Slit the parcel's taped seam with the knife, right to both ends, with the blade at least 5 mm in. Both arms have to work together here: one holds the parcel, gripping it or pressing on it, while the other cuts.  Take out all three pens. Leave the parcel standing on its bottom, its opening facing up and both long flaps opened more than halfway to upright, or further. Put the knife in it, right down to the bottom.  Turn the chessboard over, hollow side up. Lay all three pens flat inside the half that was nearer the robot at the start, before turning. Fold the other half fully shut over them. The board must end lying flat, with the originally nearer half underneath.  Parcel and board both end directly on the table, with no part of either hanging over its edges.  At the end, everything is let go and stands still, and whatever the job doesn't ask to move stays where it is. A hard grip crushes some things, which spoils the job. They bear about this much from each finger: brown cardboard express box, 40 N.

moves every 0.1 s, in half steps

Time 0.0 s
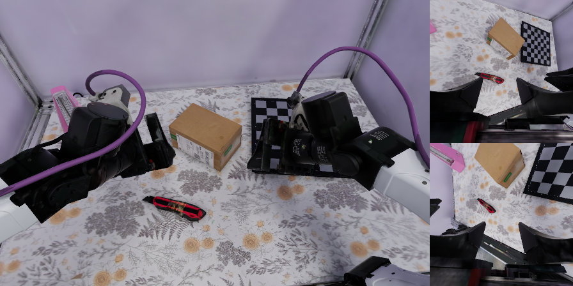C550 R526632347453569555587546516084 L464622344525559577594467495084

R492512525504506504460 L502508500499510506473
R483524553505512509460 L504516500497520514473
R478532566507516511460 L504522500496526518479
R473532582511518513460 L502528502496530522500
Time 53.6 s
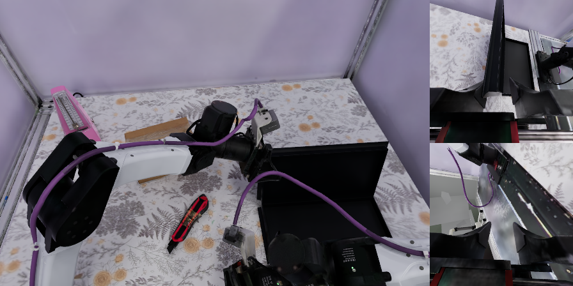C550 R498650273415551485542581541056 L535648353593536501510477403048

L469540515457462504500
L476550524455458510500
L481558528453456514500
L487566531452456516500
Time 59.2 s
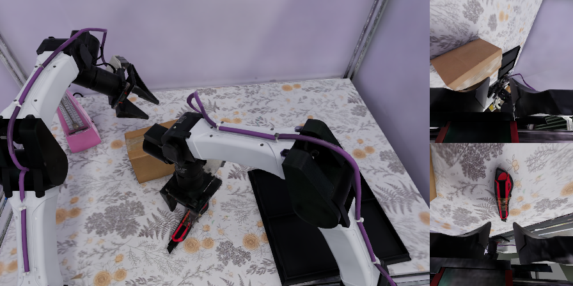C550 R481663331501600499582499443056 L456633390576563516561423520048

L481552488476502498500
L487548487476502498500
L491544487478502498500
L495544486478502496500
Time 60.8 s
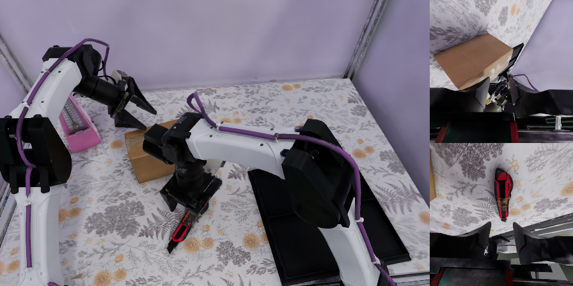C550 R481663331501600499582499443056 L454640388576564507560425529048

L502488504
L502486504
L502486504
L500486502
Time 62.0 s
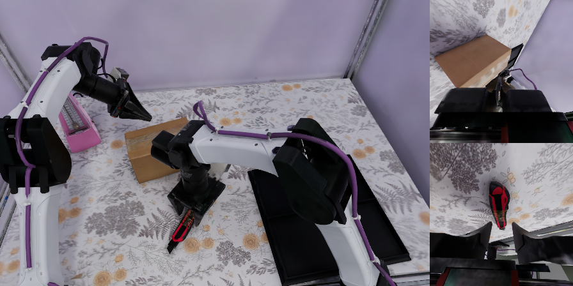C550 R483671333503600497582496442052 L454639389576564509560425527000

R491520511504500504500
R491518509 L500504498
R493516509 L500506498
R495518508 L500506498
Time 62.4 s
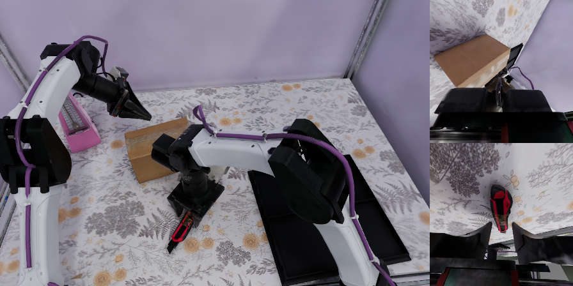C550 R483674333502600498582497442052 L454638388576564509560425527000

R497520508 L500506500
R497520506 L500506500
R497514506 L500506500
R495506508 L500506500
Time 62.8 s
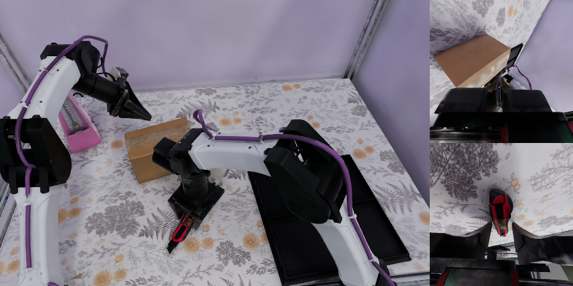C550 R483677333502600498582497442052 L454638388576564509560425527000

R495502508 L500506500
R497500506 L500504500
R497500506 L500504500
R497500506 L500504500
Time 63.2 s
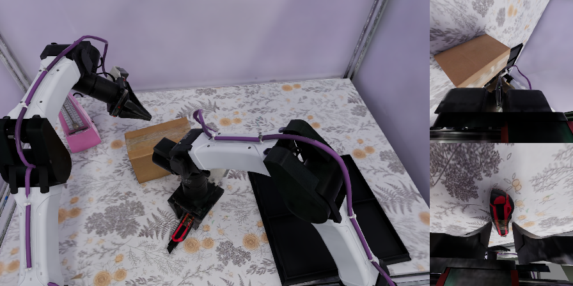C550 R482677333501600498582498442052 L454638388576564509560425527000

R499500506 L500504500
R500500504 L500504500
L500504500
L500504500
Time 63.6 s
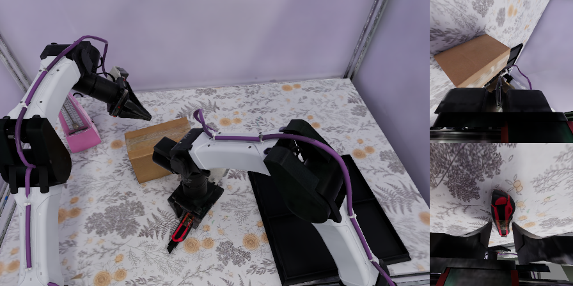C550 R482677334501600499582499442052 L454638388576564509560425527000

L500504500
L500504500
L500504500
L500504500
R500500500500500500460 L499524506
R500500500500500500460 L497544510
R500500500500500500460 L497542510
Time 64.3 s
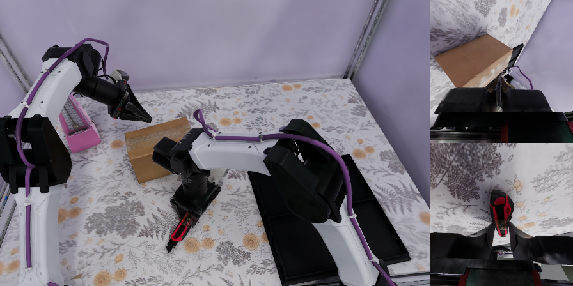C550 R482677334501600498582498442035 L454641388576564507560425529000

R500500500502500500465 L497528510
R500500500502500500465 L497512512
R500500500502500500465 L497506510
R500470500 L497508508
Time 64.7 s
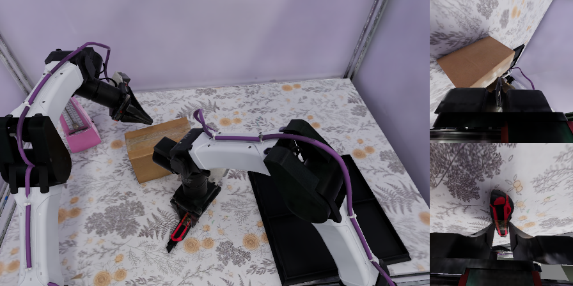C550 R482677334501600498582498442035 L454643389576564508560425528000

R500442500 L497508506
R495414510510496499490 L498506504
R488386523522490500490 L498506504
R483376529530486501490 L498506502
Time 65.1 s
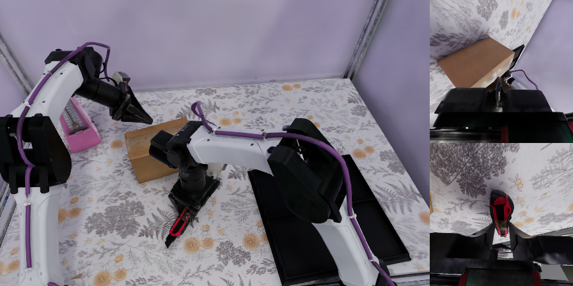C550 R481671337502600502582500443035 L454643389576564509560425527000

R485372531538482497490 L498506502
R487370529543480496490 L498506502
R492390521537482495490
R494392526541480496490
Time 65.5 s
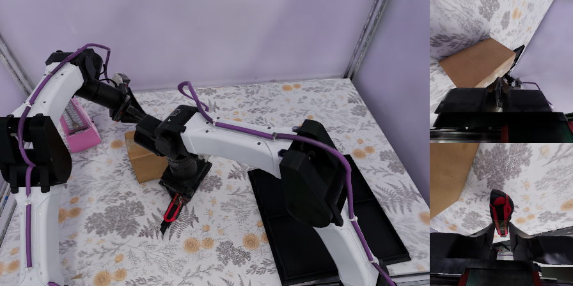C550 R478659341503598518587506451035 L453644389576564508560425528000

R495392532545480494490
R488384541553476495490 L502494500
R482378547556474497490 L502494500
R484382547559474495490 L502494500
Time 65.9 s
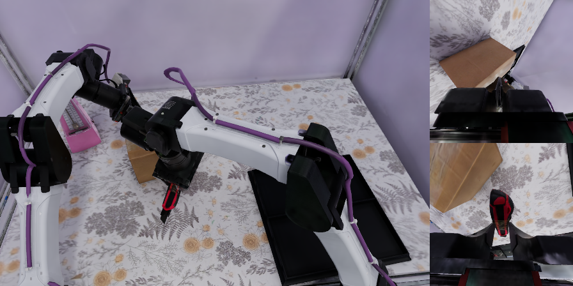C550 R476649346504593537592511462035 L453644389576564508560425528000

R488386549559476495490 L502494500
R485386551561476495490 L500496500
R479382554564474500490
R473376558566474504490
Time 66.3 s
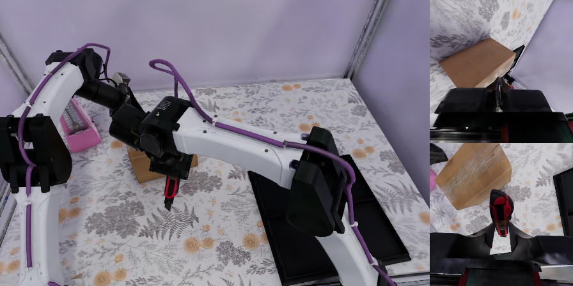C550 R475642352504583556597511477035 L453644390576564508560425528000

R469372559568474506490
R471380558568476504490
R471388556566476502490
R469394555566476504490
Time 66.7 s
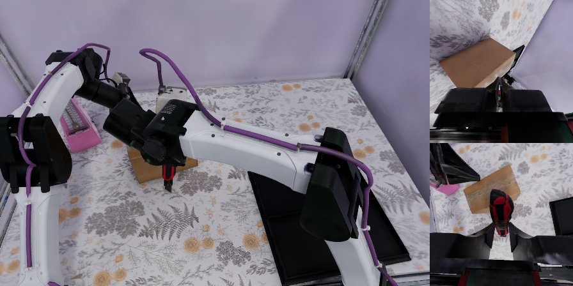C550 R472634358497567574599511493035 L453644390576564508560425528000

R467390555568476506490
R465386555570476508490
R461378555569476510490
R457374554571476514490
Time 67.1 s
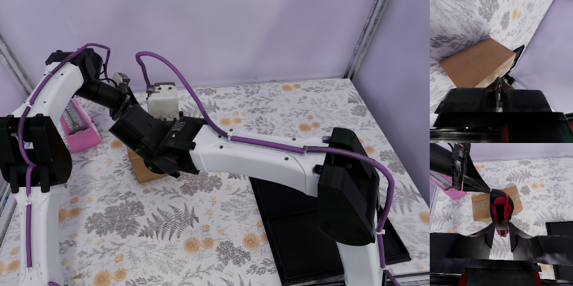C550 R469631365489549586599505510035 L453644390576564508560425528000

R457374552569478514490
R466382539555484517490
R467386537555486519490
R471392536552486521490
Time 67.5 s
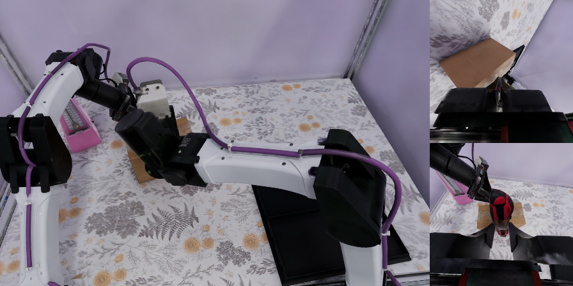C550 R465627370479531593597499523035 L453644389576564508560425528000

R479404532548488520490
R483408531542488520490
R481410528538490522490
R480420524534488521490
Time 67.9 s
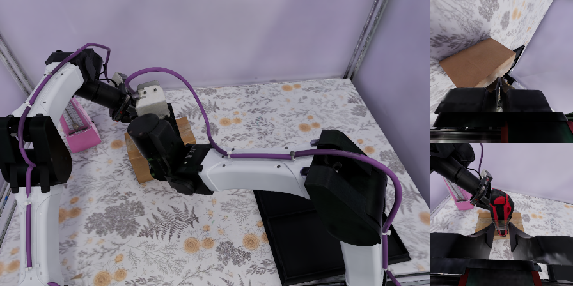C550 R464624373474517595596495527035 L453644389576564508560425528000

R478434520532488519490
R478446518531486517490
R480454516527488516490
R481458512521490516490
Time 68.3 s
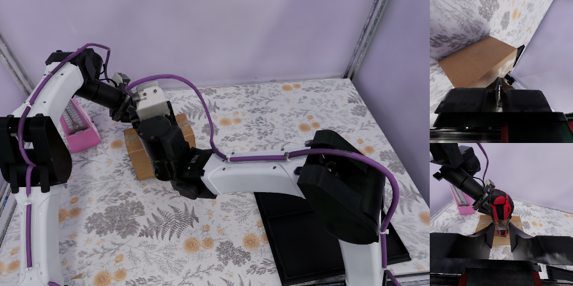C550 R463622375470508595595493531035 L453644389576564508560425528000

R483458509515494515490
R487460507511496515490
R488462505509496515490
R488462505509496515490
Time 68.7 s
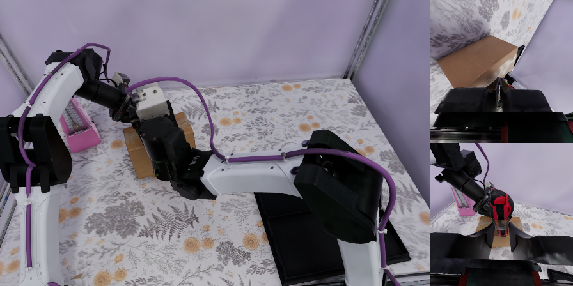C550 R462621376469505595595493531035 L453644389576564508560425528000

R490464505507496513490
R492470503507498511490
R494476501505498509490
R494480499503498506490
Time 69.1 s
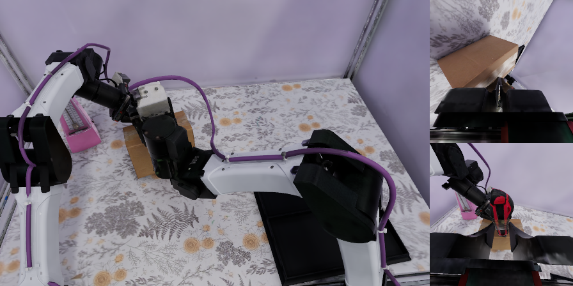C550 R461619376468501595595497532035 L453644389576564508560425528000

R496488500
R498492500
R500494500
hold
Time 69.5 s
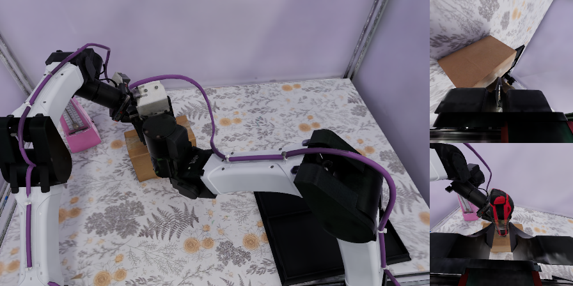C550 R461618376467500594594498533035 L453644389576564508560425528000

hold
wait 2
R499506514498500502490 L500512502
R495510530498498504490 L500526504502496500500
R494516544497496506490 L498538504
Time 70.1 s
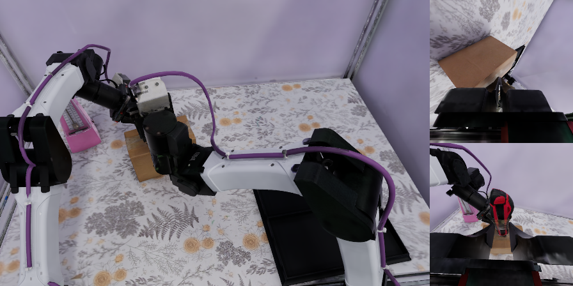C550 R461616379467499594594499533035 L453646389576564508560425529000

R492528549495496506490 L496544504500494502500
R489532531494496503490 L493528509504494504500
R487522513496496504490 L489530513503496512500
R486520497498494504490 L489530511503496512500
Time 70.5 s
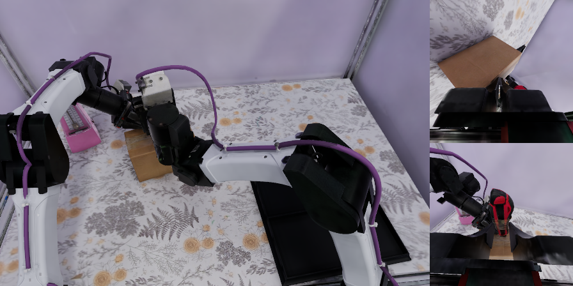C550 R461619384467500594594500533035 L454649388578562508558424530000

R486524495498496504490 L489530511501496512500
R487532493 L489530511501496512500
R487540493 L489530511501496512500
R483534488 L489530511501496512500
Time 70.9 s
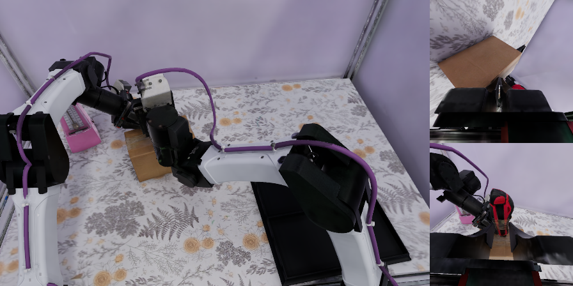C550 R460621385466500594594500534035 L454649388578562508558424530000

R480526482 L489530511501496512500
R476518478 L491528511501496510500
R472514475 L491528509501496510500
R468514473 L491526507501498510500
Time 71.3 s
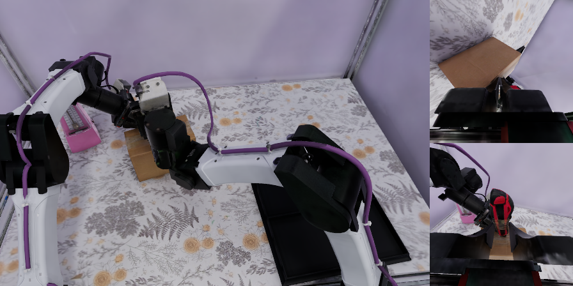C550 R458622384465500594594500535035 L454649389578562509558424530000

R468514473 L491526505501498510500
R472516475 L492526503499500510500
R474516476 L492526503499500510500
R474516476 L492526501499500508500
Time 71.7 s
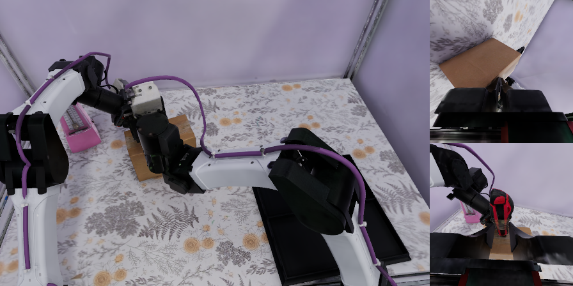C550 R455622381465499594594501535035 L453649389577563510558424530000

R474516476 L492526501499500508500
R474516476 L492526501499500508500
R476518476 L492526501497500508500
R478518478 L492526501497500508500
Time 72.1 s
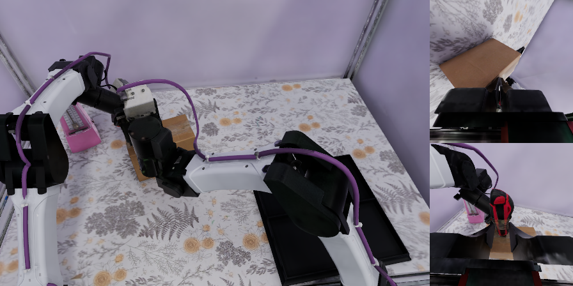C550 R451622379464498593593501536035 L453649390577563510558424529000

R478520478 L492526499497500508500
R476520476 L492526499497500508500
R476520476 L492526499497500508500
R474522476 L492526499497500508500
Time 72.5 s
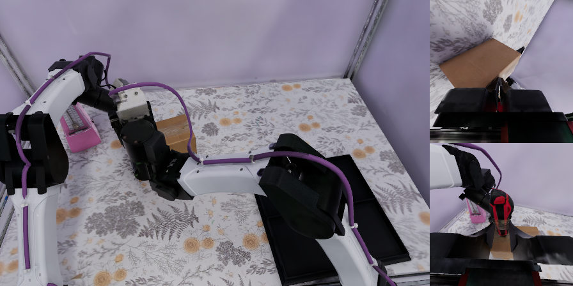C550 R448622377464498593593502536035 L453649390577563510558424529000

R476522480 L492526499497500508500
R475526486 L492526499497500508500
R475528492 L492526499497500508500
R481528492 L492526499497500508500
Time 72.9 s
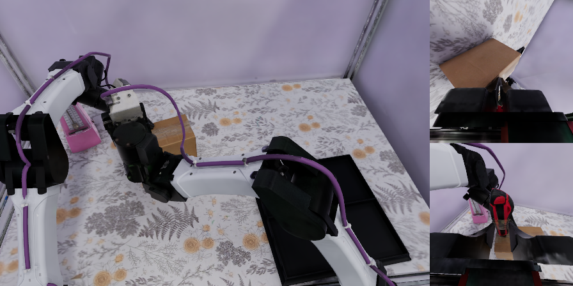C550 R445622377465498594594502535035 L453649390577563510558424529000

R481528490 L492526499497500508500
R479526488 L492526499497500508500
R479524488 L492526499497500508500
R475522486 L492526497497500508500
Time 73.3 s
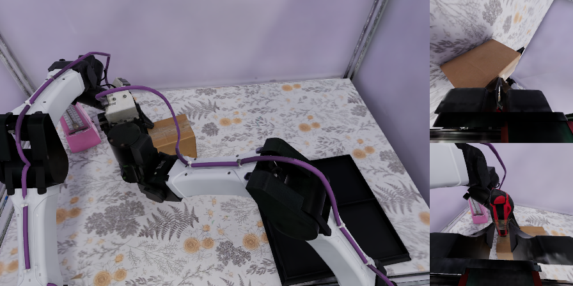C550 R443623377466498594594502534035 L453649390577563511558424528000

R475522484 L494526495495500508500
R473522484 L494528495495500508500
R476524482 L495528493493500507500
R482524482 L495528491493500507500
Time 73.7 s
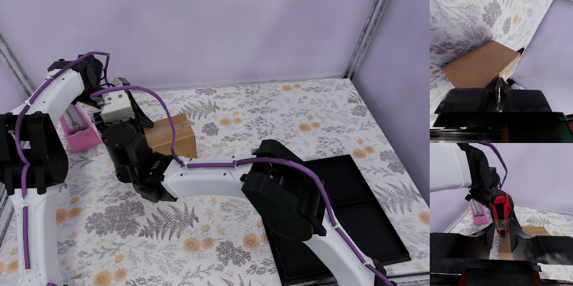C550 R441623377467498594594502533035 L453649391577563512558423528000

R487524483 L495528491493500507500
R489524485 L495528491493500507500
R489524485 L495528491491500507500
R489524485 L495528491491500507500
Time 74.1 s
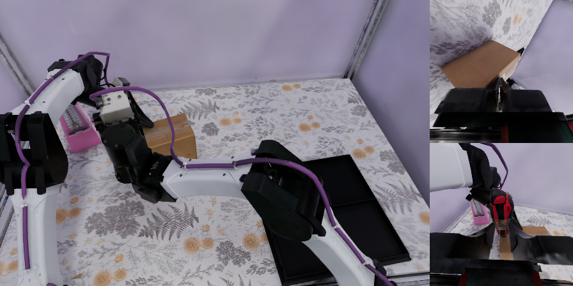C550 R441623377467498594594502533035 L453649391577562512558423527000

R491524485 L495528491491500507500
R493522489 L495528491491500507500
R495522491 L495528491491500507500
R495520491 L495526491493500507500
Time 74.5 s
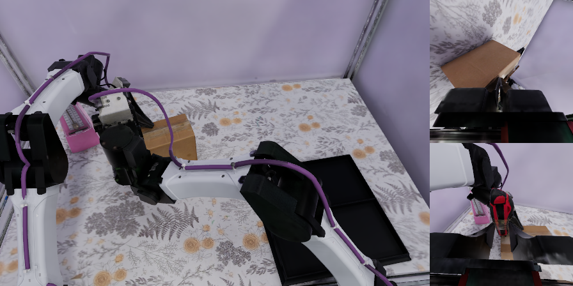C550 R440623376467498594594503533035 L453649391577563512558423528000

R495520493 L495526493493500507500
R498516496 L494526495493500507500
R500516498 L494526495495500508500
R500514500 L494526497495500508500
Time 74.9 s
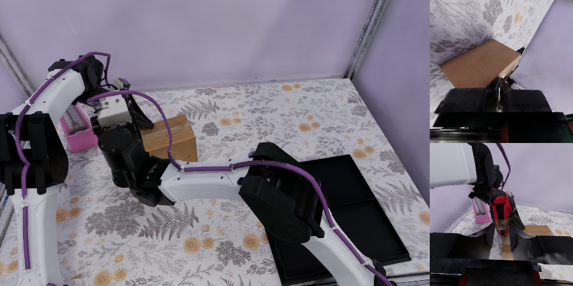C550 R440624375466499594594503534035 L453649390577563511558424529000

R502512500 L492526497495500508500
R502512500 L492526497495500508500
R502512500 L494526497495500508500
R502510500 L492524497495500508500
R502510500 L492524499497500508500
R502510500 L492526499495500508500
R502510502 L492526499497500508500
R502510500 L492524499497500508500
R502510502 L492524499497500508500
R502510500 L492524499497500508500
R502508502 L494524499497500508500
R502508500 L492526499497500508500
R500508502 L492526499497500508500
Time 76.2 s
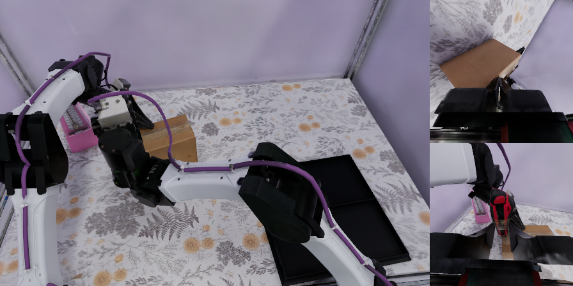C550 R440624375466499594594503534035 L453649390577563510558424529000

R500508502 L492526499497500508500
R500508502 L492524499497500508500
R515508507496500504490 L492528499495500508500
R529506513493500509490 L492530499495500510500
R541506518491500515490 L492530499495500510500
R548500524490502519490 L490530501497500510500
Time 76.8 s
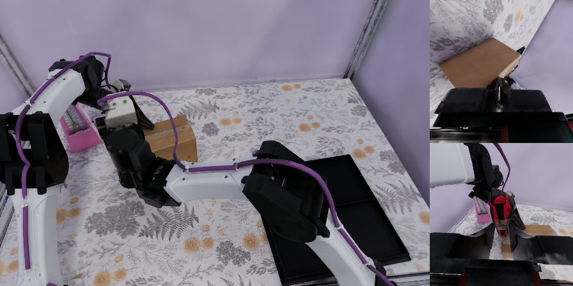C550 R441625375463498593593509537035 L454649389577563510558424529000

R556500529490506519490 L490530503497500508500
R561498532490508519490 L490530503497500508500
R569498534490510517490 L490530503497500508500
R575496539489512515490 L490530503497500508500
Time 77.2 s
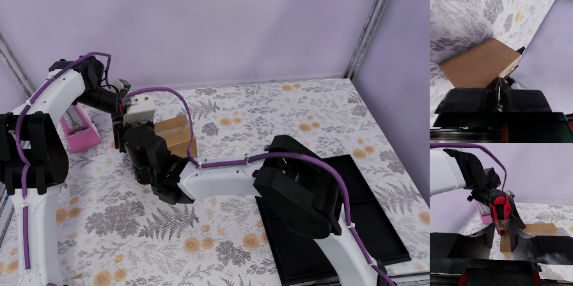C550 R445625376460498592589522540035 L454649389577563510558424529000

R582498544489516513490 L490530503497500508500
R586500546489516513490 L490530503497500508500
R594500551491518515490 L490530503497500508500
R598500553491518515490 L490530503497500508500
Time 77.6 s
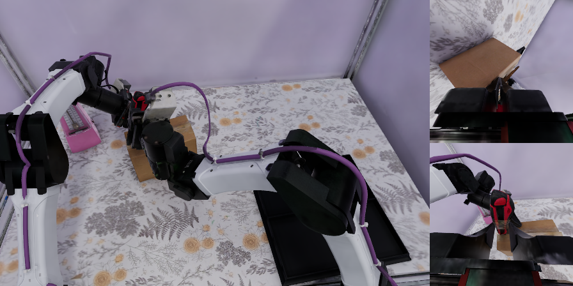C550 R452626378457499590584537540035 L454649389577563510558424529000

R603500557491520515490 L490530503497500508500
R609498560491522513490 L490530503497500508500
R615498565493524513490 L490530503499500508500
R609490562493522515490 L488530503499500510500
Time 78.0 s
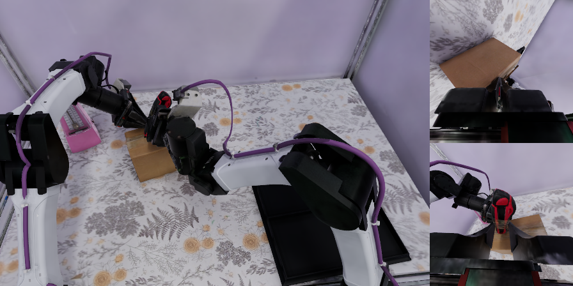C550 R462631383459503591581548535035 L454649389577563510558424529000

R588472548498516522490 L488530503497500508500
R592468548498518518490 L488530503497500508500
R594466553503522512490 L488530503497500508500
R595464555506524505490 L486530505499498508500
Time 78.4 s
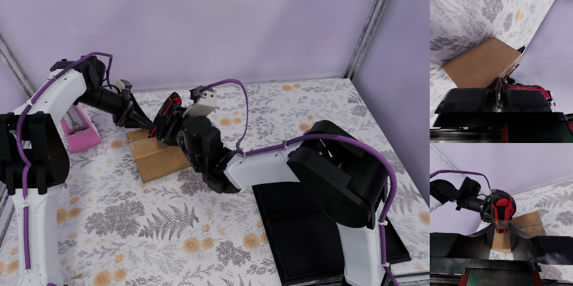C550 R467633384454504589573558535035 L454649389577563509558424529000

R595462557508528499490 L484530505499498508500
R601462561510530495490 L484530505499498508500
R605462564511532493490 L482530504499498510500
R611462566513534491490 L479530506499498510500
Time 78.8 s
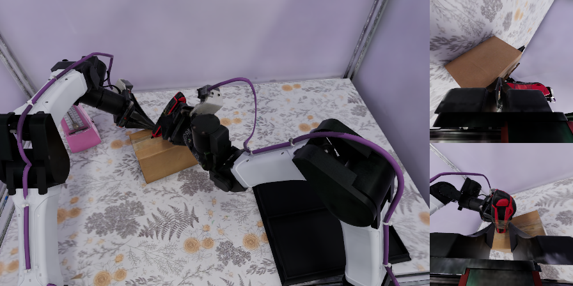C550 R469633384451504587570561537035 L455649389578563509558424530000

R614464569513536491490 L479530506499498510500
R620466571513538491490 L479530506499498510500
R624468573513540489490 L480530504499498510500
R626468576513540489490 L480530504499498510500
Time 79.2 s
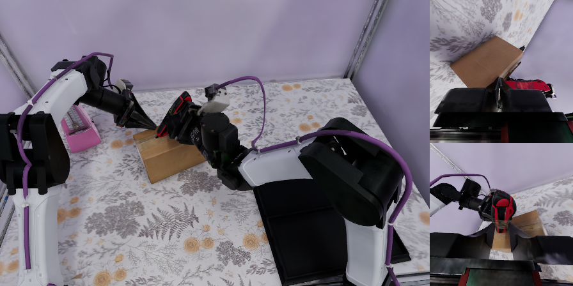C550 R473633385448504586568562538035 L455649389577563509558424529000

R622470575513542487490 L480530504499498510500
R620470575515542487490 L480528500497498510500
R618470573515544487490 L482528498495498510500
R618468575515544485490 L482528498495498508500
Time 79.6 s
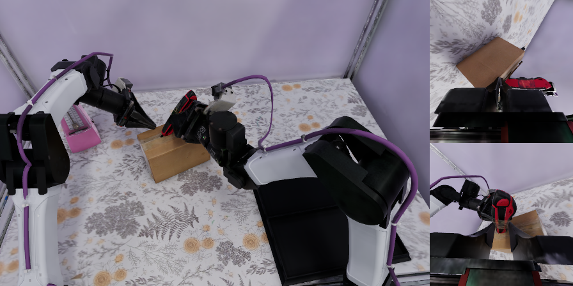C550 R475633386447504585567563539035 L455649390577563510559424528000

R620470575513546485490 L482528496495498508500
R618470575513546485490 L482528496495500508500
R614470575513546485490 L482528496493500507500
R610470572513546485490 L482528494493500507500
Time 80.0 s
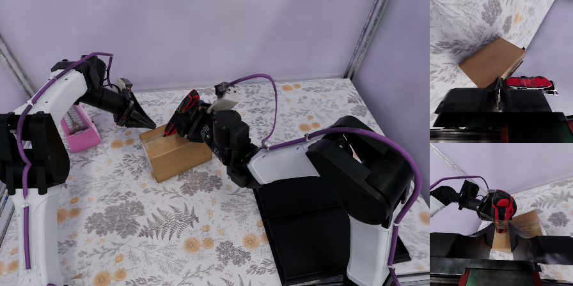C550 R477633386447504584567563539035 L455649390577563511559424528000

R608470572513546485490 L482526494493500507500
R606468572513548485490 L482526494493500507500
R606468572515548485490 L482526494493500507500
R606468570515548485490 L482526494493500507500
R604468570515546485490 L482526494493500507500
R604468570515546485490 L482526494493500507500
R604468570515546485490 L482526494493500507500
R602468569515546485490 L482526494493500507500
R602468569515546485490 L482526494493500507500
R602468569515546485490 L482526494493500507500
R602466567515546485490 L482526494493500507500
